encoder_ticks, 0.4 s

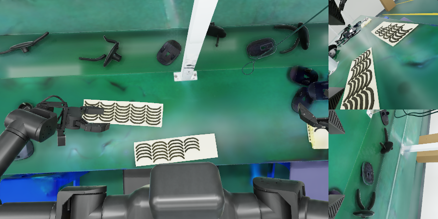R joints -13 -131 84 -119 -91 -48 27, 338 -503 214, 77 35 -53, 41 -91 0, 107. L joints -1 91 -23 -111 -98 -33 51, 301 247 93, 0 -88 -47, 62 37 -69, 108. Camera 158 34 1113, 17 -1 -99, -4 -100 0
1900,562,3004,698,1010,1500,2354,107,2036,3089,1785,785,936,1672,2626,108

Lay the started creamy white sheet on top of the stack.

1900,562,3004,698,1010,1501,2354,108,2014,3017,1801,754,1424,1425,2193,108
